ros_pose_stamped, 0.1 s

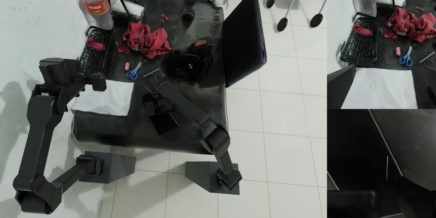R 299 -2 32, -2 -2 -100, 23 -97 2, 14. L 350 310 277, 77 0 -63, 0 -100 0, 86. Camera 50 -2 847, 31 1 -95, 8 -100 1
right_pose: {position: {x: 0.2995, y: -0.0022, z: 0.0322}, orientation: {x: 0.993, y: 0.116, z: -0.012, w: 0.010}}
right_gripper: {position: 0.0137}
left_pose: {position: {x: 0.3502, y: 0.3101, z: 0.2775}, orientation: {x: -0.904, y: -0.002, z: -0.429, w: 0.002}}
left_gripper: {position: 0.0860}

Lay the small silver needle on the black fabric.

right_pose: {position: {x: 0.2997, y: -0.0028, z: 0.0272}, orientation: {x: 0.993, y: 0.117, z: -0.012, w: 0.011}}
left_pose: {position: {x: 0.3502, y: 0.3103, z: 0.2777}, orientation: {x: -0.903, y: -0.002, z: -0.429, w: 0.002}}
